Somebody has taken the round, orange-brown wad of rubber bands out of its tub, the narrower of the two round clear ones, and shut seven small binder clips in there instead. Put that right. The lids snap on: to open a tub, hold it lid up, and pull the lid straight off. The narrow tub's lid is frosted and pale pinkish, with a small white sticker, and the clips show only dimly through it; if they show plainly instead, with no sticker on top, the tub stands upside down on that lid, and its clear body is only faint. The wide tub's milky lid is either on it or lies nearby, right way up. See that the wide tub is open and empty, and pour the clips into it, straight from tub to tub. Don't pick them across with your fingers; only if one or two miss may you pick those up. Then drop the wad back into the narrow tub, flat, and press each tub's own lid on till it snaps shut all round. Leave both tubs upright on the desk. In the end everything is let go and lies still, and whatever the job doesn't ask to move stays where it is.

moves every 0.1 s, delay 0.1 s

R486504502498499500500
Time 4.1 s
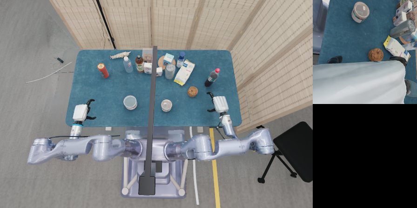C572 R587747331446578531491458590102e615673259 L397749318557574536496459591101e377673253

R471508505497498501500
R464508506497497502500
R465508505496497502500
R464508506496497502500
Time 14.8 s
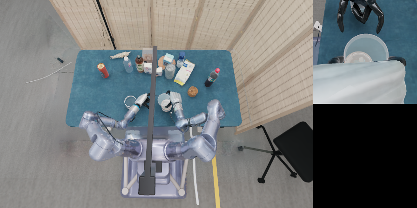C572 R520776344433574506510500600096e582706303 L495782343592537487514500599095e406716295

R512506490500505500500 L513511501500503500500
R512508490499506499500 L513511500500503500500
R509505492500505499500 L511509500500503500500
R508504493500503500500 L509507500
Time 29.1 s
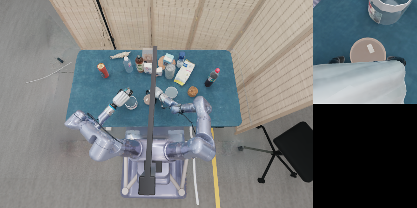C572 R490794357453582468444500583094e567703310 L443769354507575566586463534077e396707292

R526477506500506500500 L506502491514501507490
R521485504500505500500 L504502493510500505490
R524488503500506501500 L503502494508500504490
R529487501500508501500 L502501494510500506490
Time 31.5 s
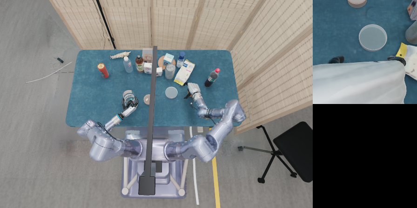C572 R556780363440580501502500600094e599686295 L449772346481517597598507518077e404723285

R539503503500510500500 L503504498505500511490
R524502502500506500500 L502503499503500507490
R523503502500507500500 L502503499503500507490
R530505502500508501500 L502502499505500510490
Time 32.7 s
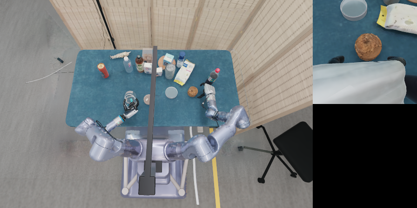C572 R585784366441579518529499596094e604688289 L452774345480495598592534521077e402720287

R508502500 L500501500501499503490
R507502500500502501500 L500501500501500502490
R507502500 L500501501501500502490
R505502500500501500500
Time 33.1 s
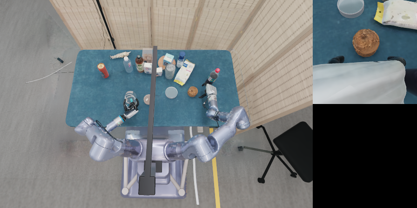C572 R589785366441579520531500595094e604689288 L452774345479493598591536522077e402719287

L502501500505500509490
L503501499509499516490
L502502500504499509490e495497498
L500502501
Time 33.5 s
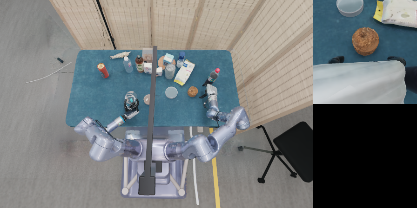C572 R589785366442579520532500595094e604689288 L453774345481483597585546525077e401719287

hold
hold
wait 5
R486502505 L501491500495499495490
R472503510 L501482500489498489490
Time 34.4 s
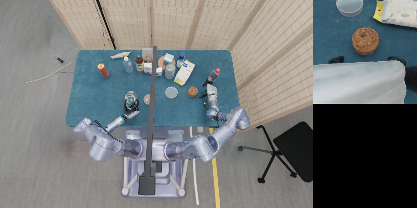C572 R589786366443579520533499595094e603690289 L453773344479487597586545524077e400717287

R467507510 L504481501487497487490
R475511508 L507486501488497488490
R483515506 L511490500488497487490
R485516506 L512492500487497487490
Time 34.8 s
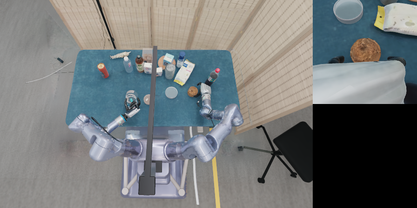C572 R578790370442579520532500595094e599695294 L456767344475510596593531521077e397711290

R489513504 L514494499487497487490
R491509503 L514494499487497487490
R496504502500500500460 L514495499487497487490
R498500501500500500460 L513495500488497487490
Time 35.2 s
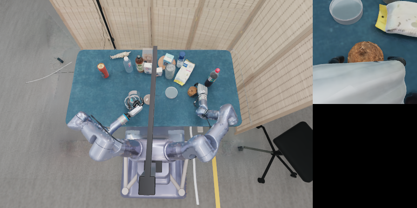C572 R574794370442579520532500595078e596700295 L462765344475533591597516520077e397708293

R499499501500500500463 L514496499488497487490
R499499502500500500481 L514496499487497487490
R498499501500500500487 L514496499487497487490
R499499501500499500487 L514496500488497487490
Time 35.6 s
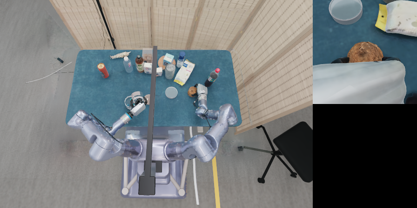C572 R575794371442579520533500595054e595700295 L467764343480554582597501523077e397707294

R499499501500500500487 L515497499487497487490
L514497499487497487490
L514497499487497487490
L514498499487497487490
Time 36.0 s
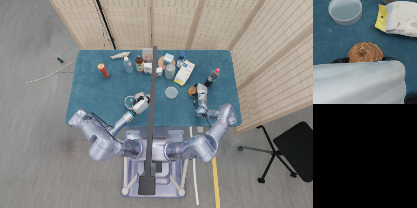C572 R574794371442579520533500594054e595700295 L473763343489572569595487529077e398706296

L515499498487497487490
L514500498488497487490
L515500498487498487490
L515501499487498487490
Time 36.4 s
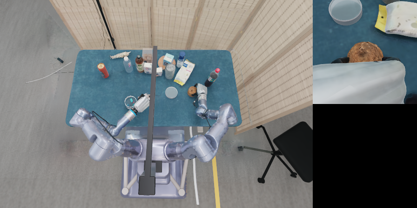C572 R574794371442579520533500595054e595700295 L479763342502585553589474537077e399706296

L515501499488497488490
L515502498487497488490
L516503497486497487490
L514503498487497487490
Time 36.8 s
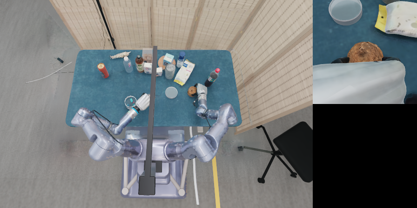C572 R574794371442579520533500595054e595700295 L485764342519592535580465548077e400707297

L515504498487498487490
L515504499487498488490
L514505499486497489490
L514505498486497489490
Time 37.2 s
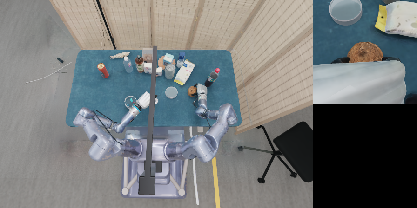C572 R574794371442579520533500595054e595700295 L490766341533592520572461557077e402708298

L515505498485498489490
L515506498485498489490
L514506499486498490490
L514507498485498490490
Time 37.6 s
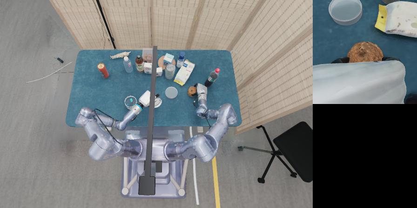C572 R574794371442579520533500595054e595700295 L497768340550586499562464569077e403709298

L515508498485498490490
L515509498485498490490
L515509498485498490490
L514510498485499490490
